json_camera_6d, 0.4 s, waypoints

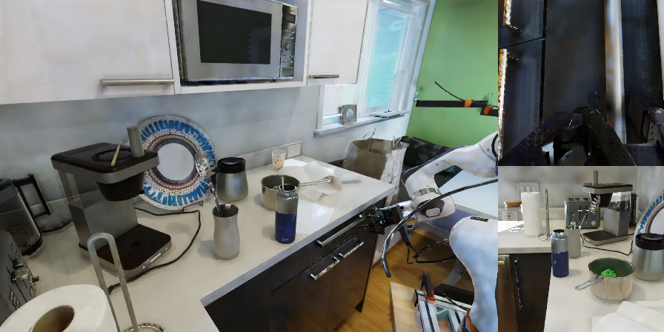R 490 255 1078, -83 32 45, -32 -94 9, 34. Camera 550, -1 -93 -36
{"arm": {"position": [0.490, 0.255, 1.078], "rotation": [-0.454, 0.071, -0.888, -0.320, -0.943, 0.089], "gripper": 0.034}}

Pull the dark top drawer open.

{"arm": {"position": [0.489, 0.255, 1.077], "rotation": [-0.456, 0.070, -0.887, -0.327, -0.940, 0.094], "gripper": 0.000}}
